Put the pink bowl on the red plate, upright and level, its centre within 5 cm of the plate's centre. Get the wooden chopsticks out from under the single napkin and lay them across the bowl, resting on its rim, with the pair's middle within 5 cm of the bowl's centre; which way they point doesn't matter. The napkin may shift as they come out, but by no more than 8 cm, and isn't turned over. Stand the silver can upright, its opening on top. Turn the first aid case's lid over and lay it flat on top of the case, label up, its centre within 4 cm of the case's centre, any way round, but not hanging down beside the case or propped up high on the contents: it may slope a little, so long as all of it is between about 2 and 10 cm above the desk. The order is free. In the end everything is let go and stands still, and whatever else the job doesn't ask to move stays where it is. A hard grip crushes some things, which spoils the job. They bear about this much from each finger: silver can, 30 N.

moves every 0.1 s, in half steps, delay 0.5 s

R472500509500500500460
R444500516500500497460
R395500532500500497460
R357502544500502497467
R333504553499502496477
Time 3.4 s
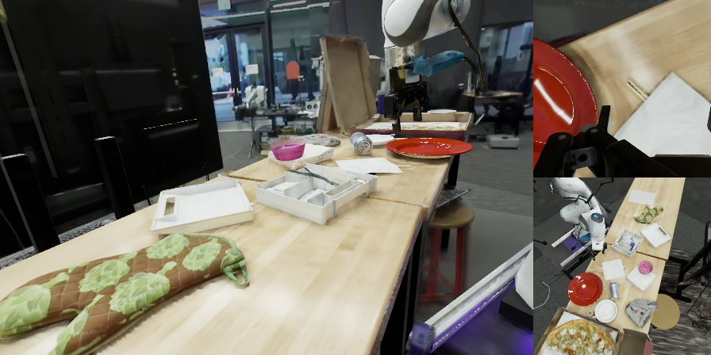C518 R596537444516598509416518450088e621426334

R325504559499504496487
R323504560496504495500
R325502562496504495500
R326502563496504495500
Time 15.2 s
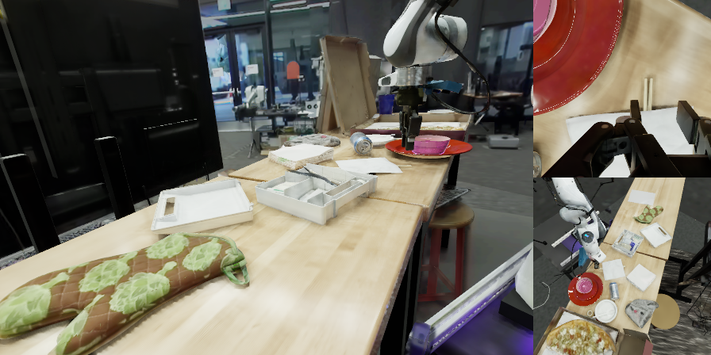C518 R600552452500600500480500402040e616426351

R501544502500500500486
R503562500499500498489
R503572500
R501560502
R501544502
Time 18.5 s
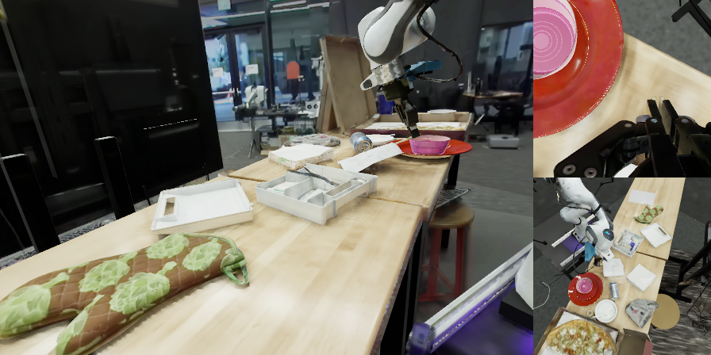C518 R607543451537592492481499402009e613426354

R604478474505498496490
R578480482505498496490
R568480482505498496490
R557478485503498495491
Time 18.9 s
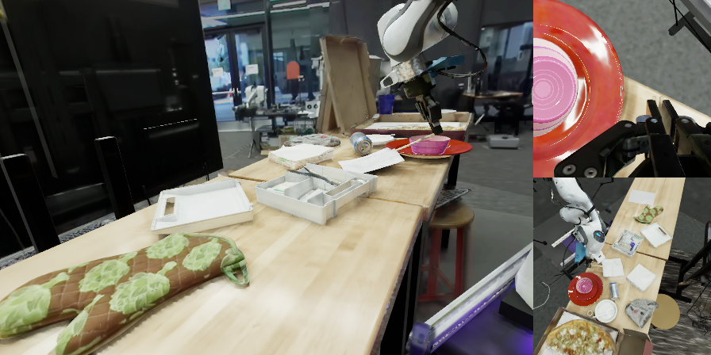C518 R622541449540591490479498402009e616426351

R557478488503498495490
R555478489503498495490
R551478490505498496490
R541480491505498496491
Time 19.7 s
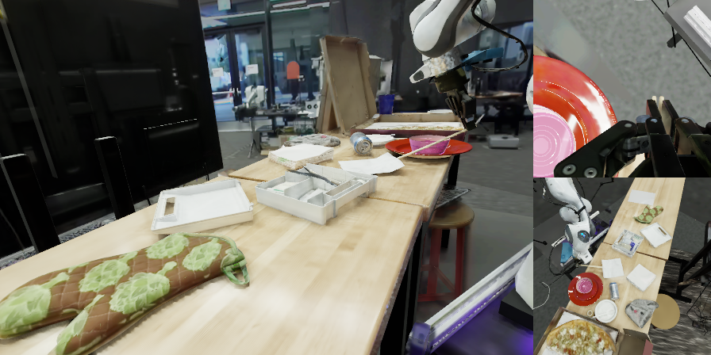C518 R640539444539591489479498402009e620426344

R538478493503500495491
R532480492505500493490
R526482495505498493490
R523482494503498495490
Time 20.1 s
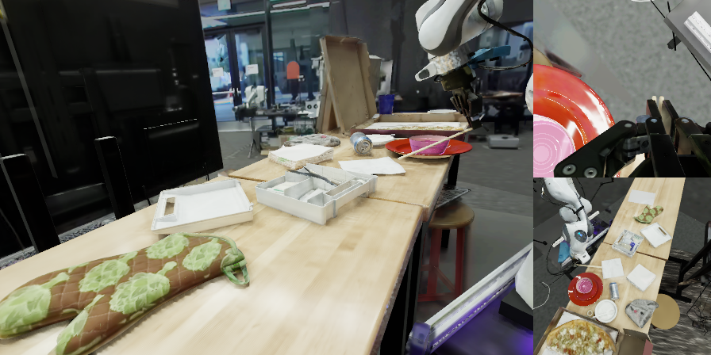C518 R643539444539591490479498402009e621426343

R521484494503498495490
R522484495503500495490
R516486495
R509490495
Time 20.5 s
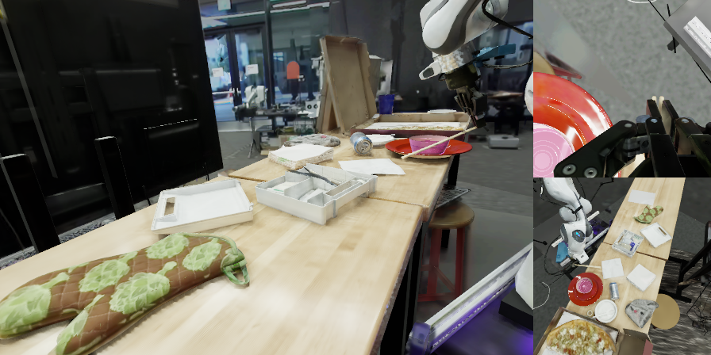C518 R645538443539591490479498402009e621426342

R503494498
hold
hold
hold
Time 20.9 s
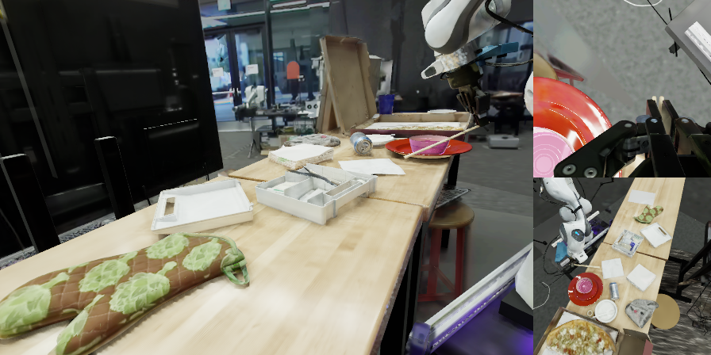C518 R647537443540591491480499402009e622426341

hold
hold
hold
R507494525502500516491
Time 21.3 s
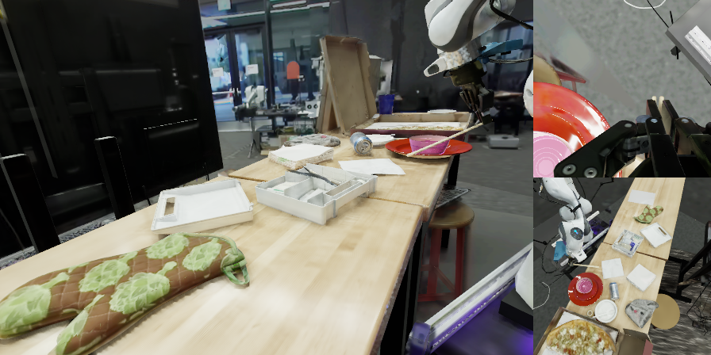C518 R648536443541591492480500402009e622426339

R512486551506500533491
R526492597510500551490
R541502636511500560490
R549526655508500552490
R550548664507498541491
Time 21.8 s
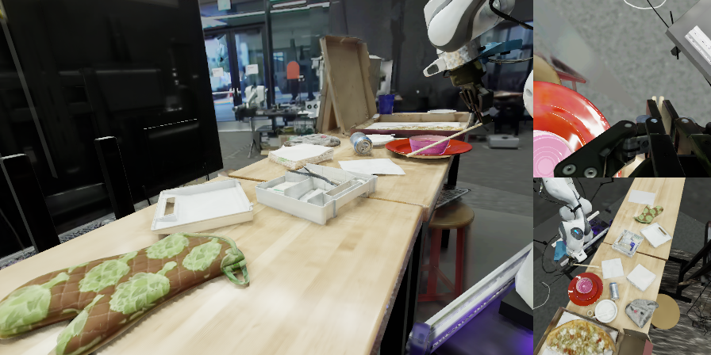C518 R648536443541591492480500402009e622426339

R541566649503496526491
R531574633501496517491
R524574601499496508491
R518570575498496504490
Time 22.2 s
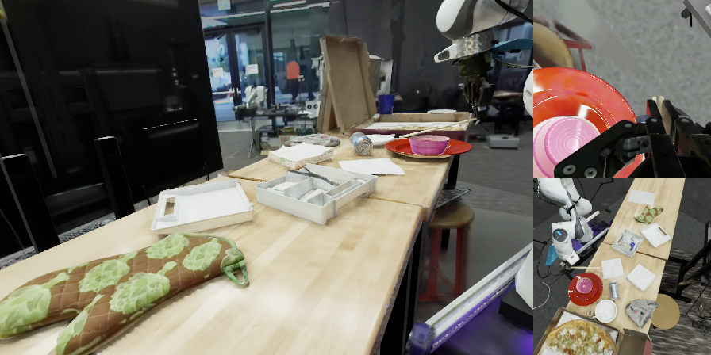C518 R650534453517598498479501402009e623426344

R512558551
R506544536
R501526527
R499510521
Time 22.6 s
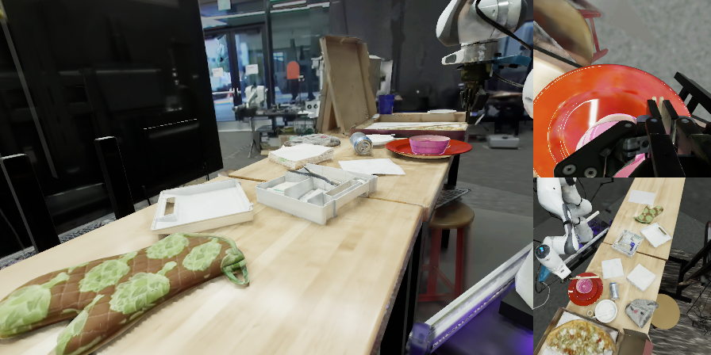C518 R656542470502600500478501402009e621429365

R498502520
R498498520
R496500518502498503521
R496502518502498503521
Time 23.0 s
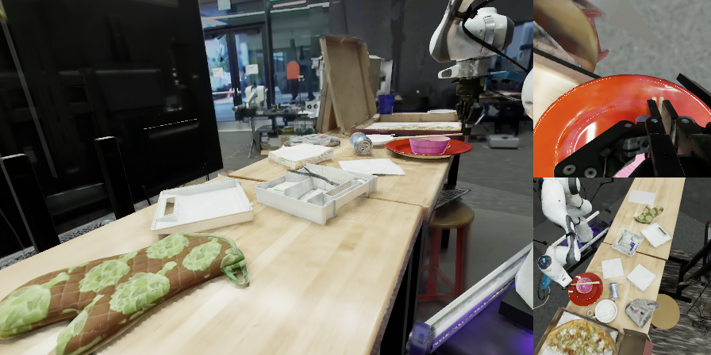C518 R658551475501600499478499402009e619433376

R497502515502498503520
R499504511501498502511
R499504506
hold
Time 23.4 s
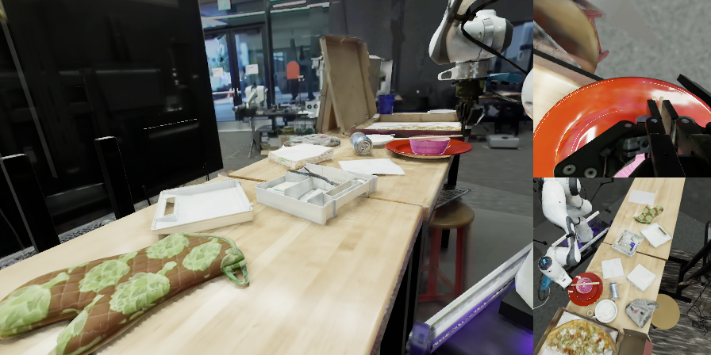C518 R658552476501600499479499402010e619434377

hold
hold
hold
hold
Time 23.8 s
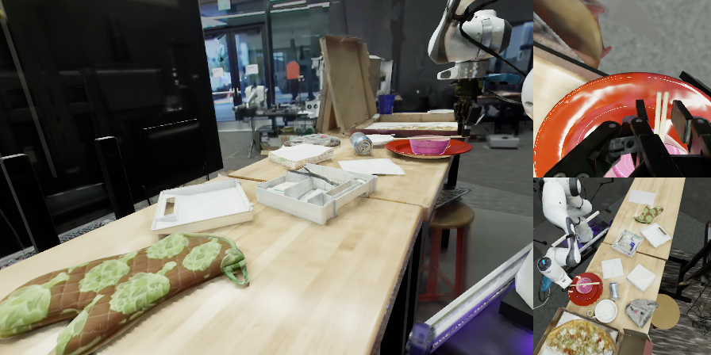C518 R658552478500600500480500402030e619434378

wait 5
R499468498
R496438498500498500500
R459412507504478486540
R423398509506458472540
R382412515509438463540
R353436517512430460540
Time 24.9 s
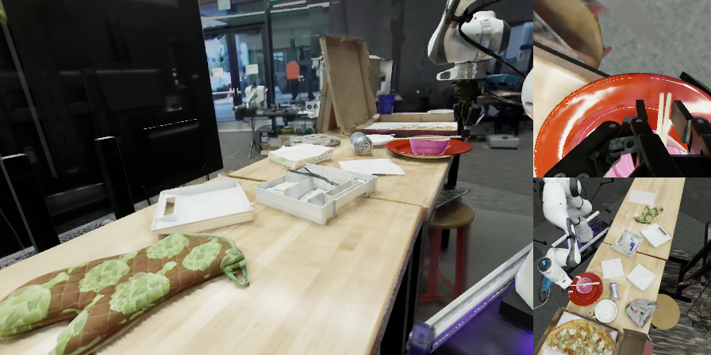C518 R658552478500600500480500402030e619434378

R347464516516424459536
R356482517520422461527
R361492518520420464517
R364494518521418465508
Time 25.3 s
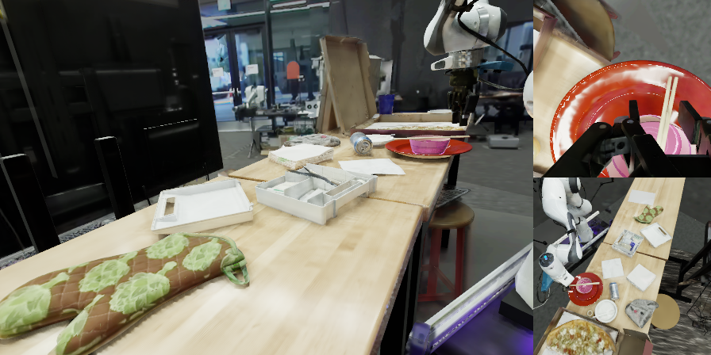C518 R654541483508600504493505400047e618432373

R365494520520416467500
R366496521518414468500
R366500521518414468500
R368502523518412471500
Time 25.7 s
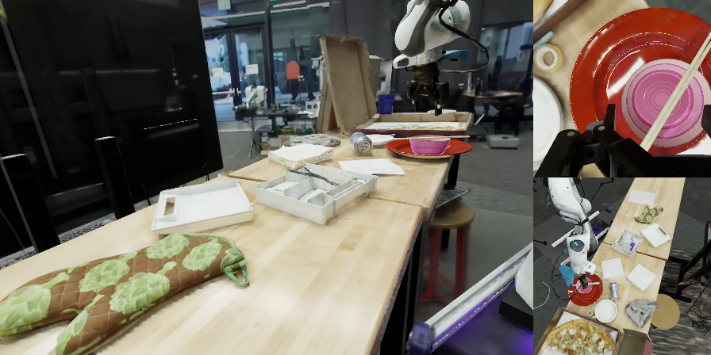C518 R631534489524595519535510407084e615429366

R379512521516418475500
R392522521511424479500
R420526518508440481500
R438526516504452486500
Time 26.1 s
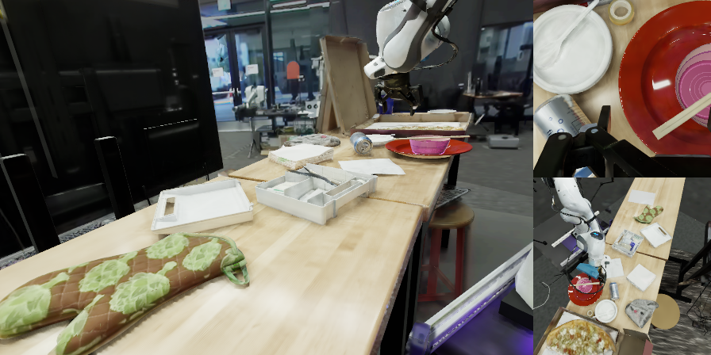C518 R609534494526588541572510432088e613429364

R465518510503470490500
R481512508502484493500
R492506506501492494500
R497504505
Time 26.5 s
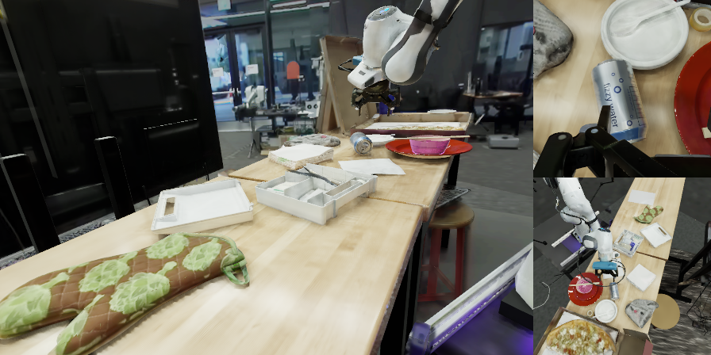C518 R590534498515581557595505468088e611429365

R497504505
R497504505
R497504505
R498504504
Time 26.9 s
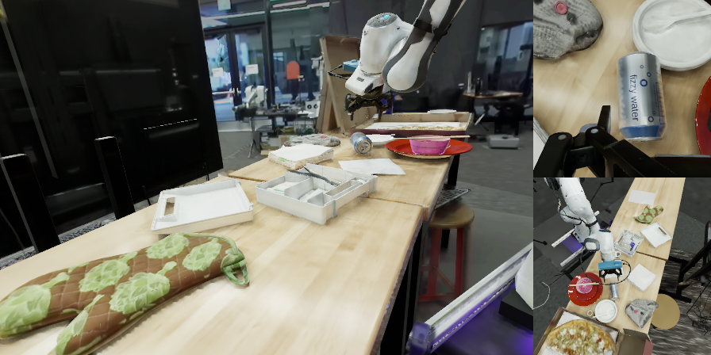C518 R585536499509579560598502482088e609430368

R498502504
hold
hold
hold
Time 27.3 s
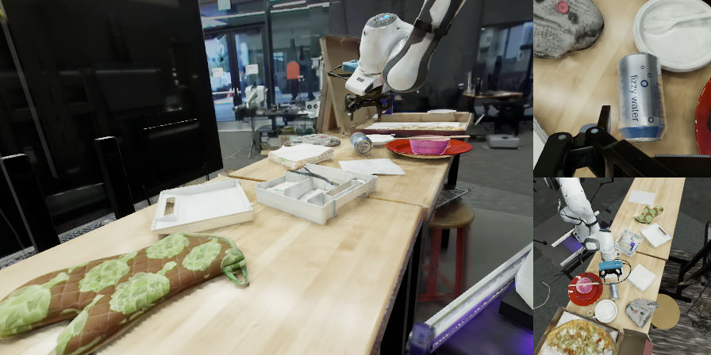C518 R585536499509579560599501484088e609430368

hold
hold
R499526506501498502500
R500550516
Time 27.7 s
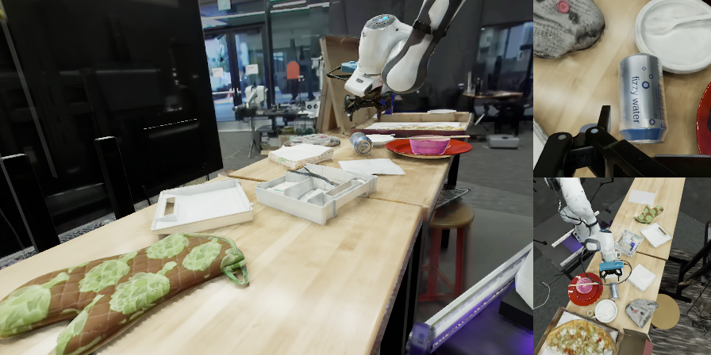C518 R584537500510579560599500484088e609431369

R500574523501496502500
R504586530
R506584531
R504576530
R501568527
R499564524
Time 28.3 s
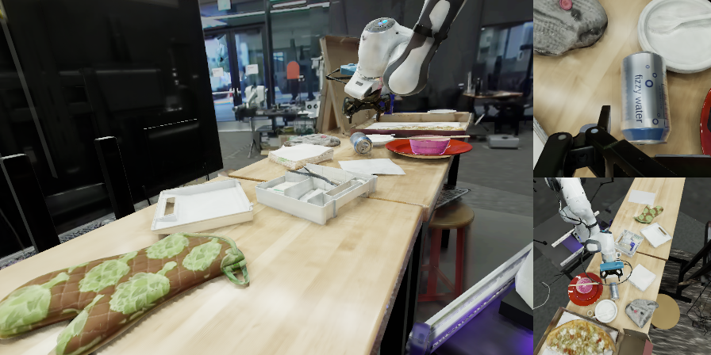C518 R584540500509579561599499486088e608431371

R499556521
R500550520
R501532517
R501516512
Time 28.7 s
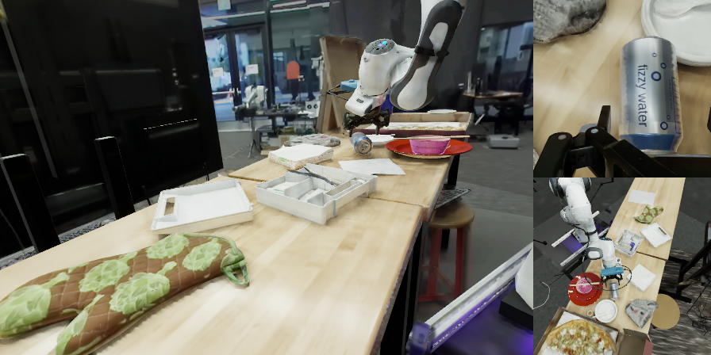C518 R584552503508579560599499488088e604436380

R502504509
R502498506
R502496503501500502477
R502496503501500502477
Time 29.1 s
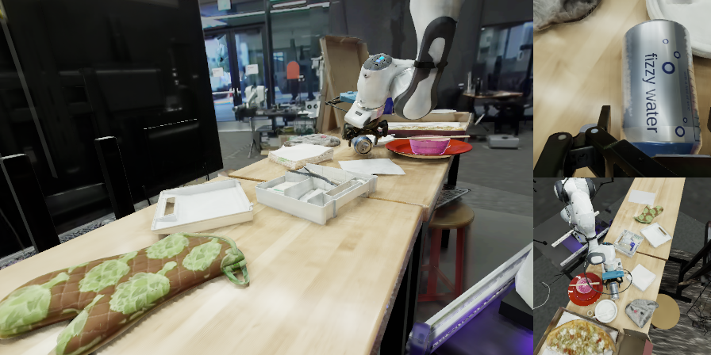C518 R584561505508579561599499488088e600440386

R501498502500500503480
R501500502500500503490
hold
hold
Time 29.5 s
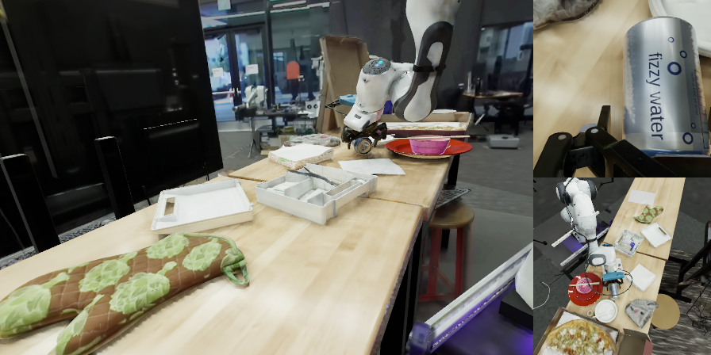C518 R584562506508579561599499488086e599442388

R500480500
R500460500
R502438499
R504420492
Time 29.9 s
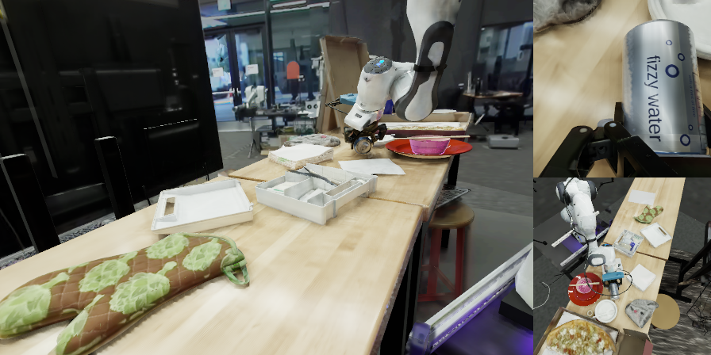C518 R584562506507579561599500488066e599442388

R510424484
R513434474498500494500
R514458469495500494500
R512478470495500494500
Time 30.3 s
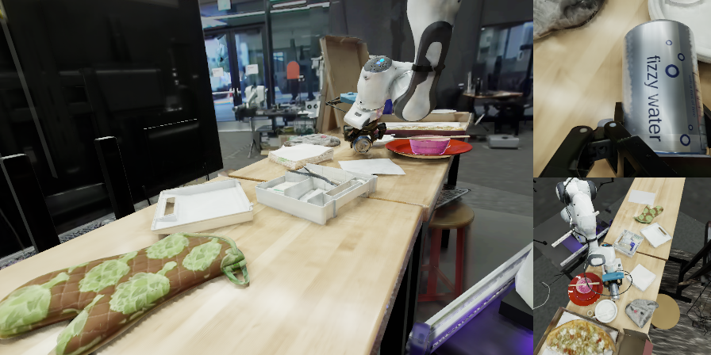C518 R584560507506579561599502487066e600442387

R512492470493500495500
R512498473493502495500
R511498476495502494500
R510496477495500494500
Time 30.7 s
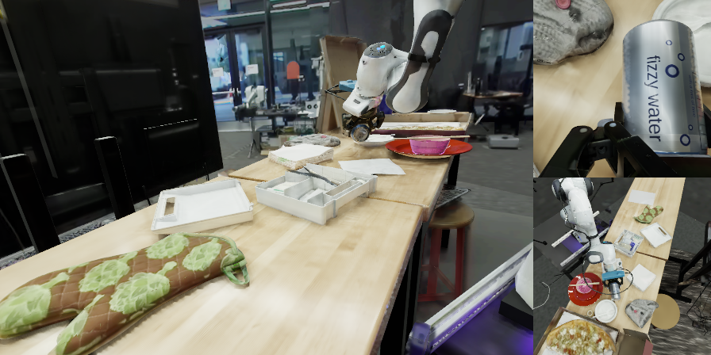C518 R583550510505578563599503488066e603439384

R508492481
R506492485
R505494491
R503498495
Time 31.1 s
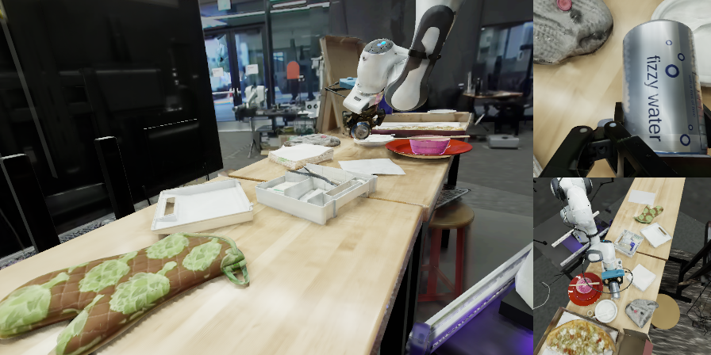C518 R583549509506578562599502488066e604437382

hold
R500504503
R499504506
R498502507
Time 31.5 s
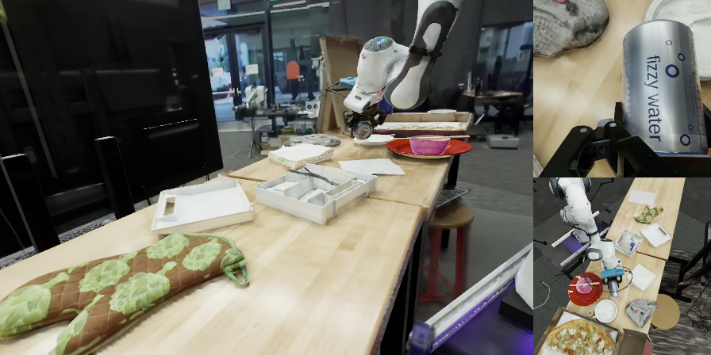C518 R584548506508579561599500488066e605436380

R498502507
R498502507
R498502507
R498502507
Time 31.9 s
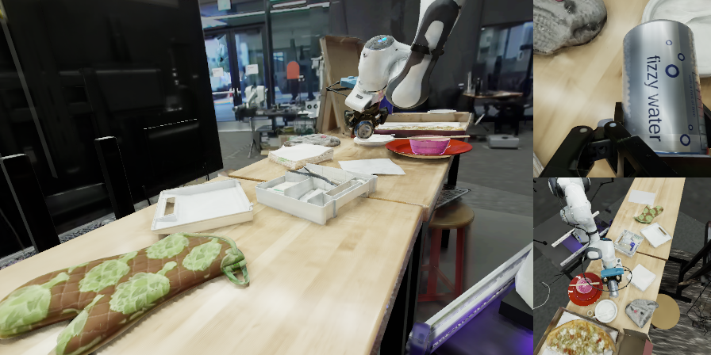C518 R585548505508579561599500488066e606436379

R498502507
R499500506494516505500
R499496506487532510500
R498492504480550513500
R494486502476560514500
R496482501472566517500
R497480502470568521500
R499482506469566525500
R501486512467566529500
R501490517464562536500
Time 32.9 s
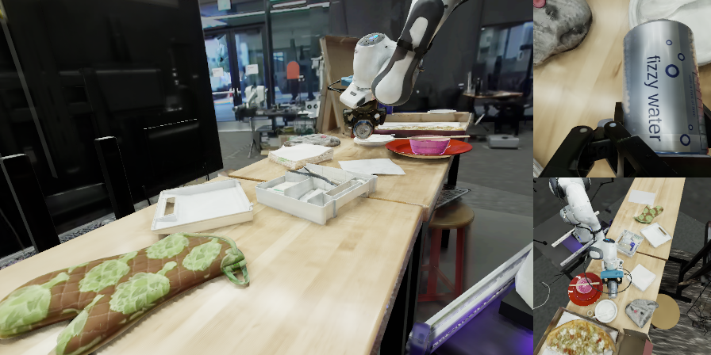C518 R585548505514584552595503470066e605436379

R500492520463558540500
R499492521462552545500
R497490522462546548500
R497490522462540553500
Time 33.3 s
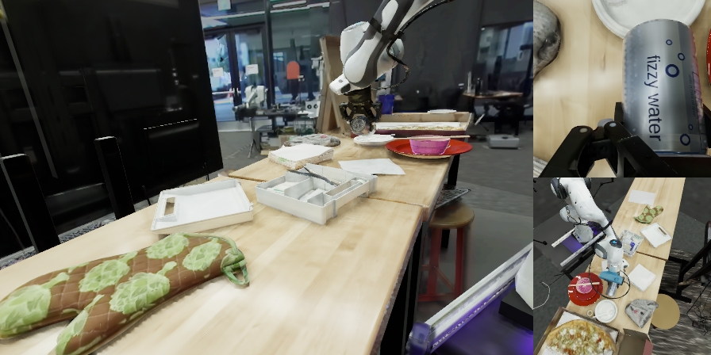C518 R584545503518593531579505439066e604436380

R497490522463538557500
R497492522464534561500
R497494522466532563500
R497498522470526565500
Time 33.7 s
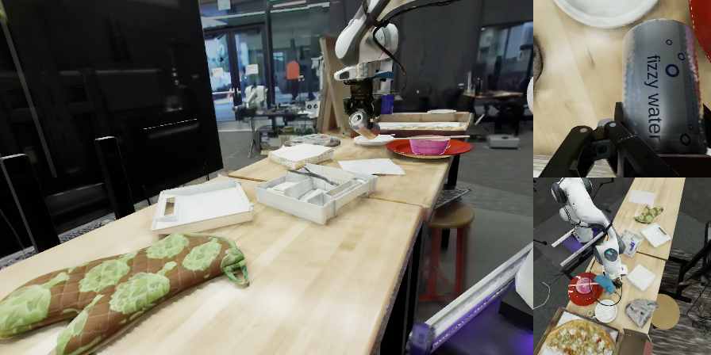C518 R583543502502600507556505417066e605440386

R496502521472524568500
R496512518478518569500
R498518517481514566500
R501536514486510550500
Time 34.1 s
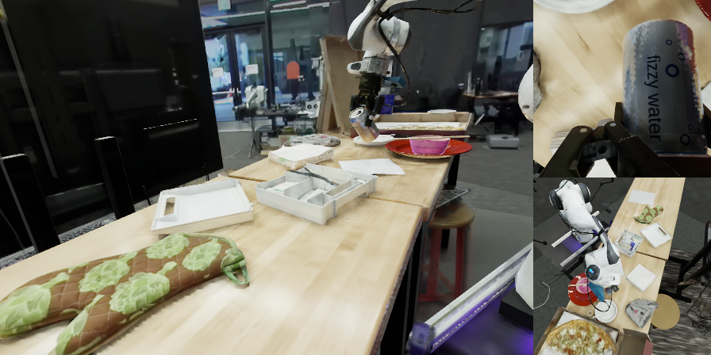C518 R582541502471595490537502407066e611445394

R503550513490506533500
R500552510495504517500
R498546507497500505500
R499528506
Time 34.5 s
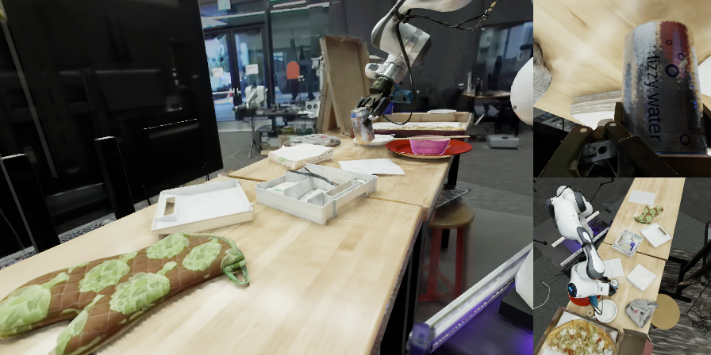C518 R580540503437576483526500403066e619452401

R503516508
R508510507
R511510507
R511512504499502496522
